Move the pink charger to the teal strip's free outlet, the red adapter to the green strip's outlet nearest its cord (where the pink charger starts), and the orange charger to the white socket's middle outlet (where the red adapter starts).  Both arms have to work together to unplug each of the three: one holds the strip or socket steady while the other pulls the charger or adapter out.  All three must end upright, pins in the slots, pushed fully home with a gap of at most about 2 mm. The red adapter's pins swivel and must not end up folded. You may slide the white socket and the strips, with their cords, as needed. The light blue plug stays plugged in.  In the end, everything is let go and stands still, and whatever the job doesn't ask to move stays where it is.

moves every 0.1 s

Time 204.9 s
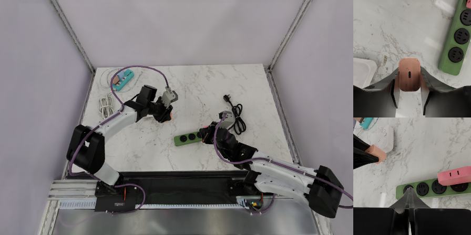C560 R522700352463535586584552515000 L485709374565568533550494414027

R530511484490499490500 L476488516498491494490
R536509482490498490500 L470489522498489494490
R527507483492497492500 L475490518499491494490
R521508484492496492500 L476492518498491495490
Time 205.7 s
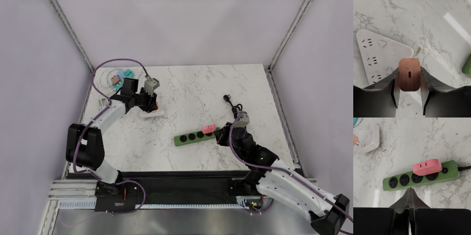C560 R537697347467541585587548510000 L467706388559566547570489429027

R501512491494495495500 L479500521497491495490
R499515493494496495500 L477499525497490495490
R499514494494496496500 L475501531498488495490
R499513495495497496500 L480503529498490495490
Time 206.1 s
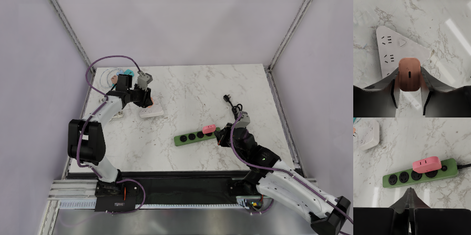C560 R537698346466544583588547511000 L460707396555566552577485438027

R499511496496498497500 L486504527498491495490
R499508498497499497500 L492502519499494496490
R500504499 L494504515501496497490
L496507511501497498490
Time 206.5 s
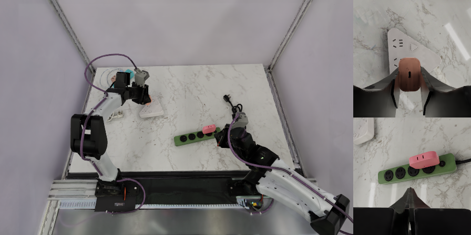C560 R537700345467548581589544511000 L457709401553566553580481443027

L496509511502498498490
R500497500 L496512510501498499490
R500497501 L495509508
R500498501 L496509505
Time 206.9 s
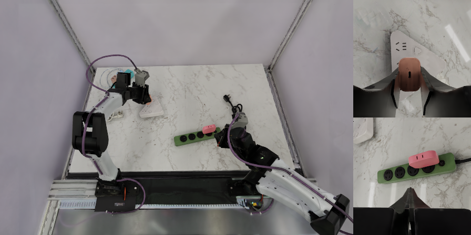C560 R537701345467548581589544511000 L457711403553566554581481444027

R500498501 L496509504
R500498501 L496511502
R500498501 L496514500
R500498501 L496514499
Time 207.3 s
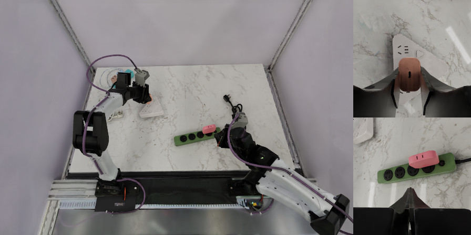C560 R537701345467548581589544511000 L457712405553564555581482444027

R500498501 L496513497
R500498501 L496512497
R500498501 L496510496
L496510496
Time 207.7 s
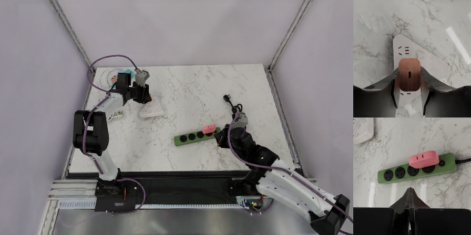C560 R537700345467548581589544511000 L457712405553564556581482444027

L496511495
L496509496
L497505498
hold
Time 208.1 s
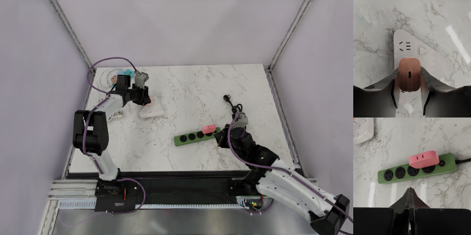C560 R537700345467548581589544511000 L456715404552565555581481445027

hold
hold
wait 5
L502503498
L504506498498500499490
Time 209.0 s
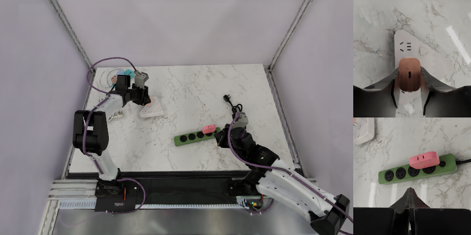C560 R537700345466547581589544511000 L456715404552565555582481445027

L503510498497500500490
L503511499497500500490
L503513499496500500490
L502513499496500500490
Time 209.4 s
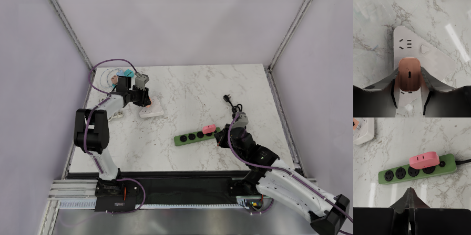C560 R537700345467547581589544511000 L456718404552566554582480446027

L502513498496500500490
L501516497495500500490
L502516496495501500490
L501505498498500500490
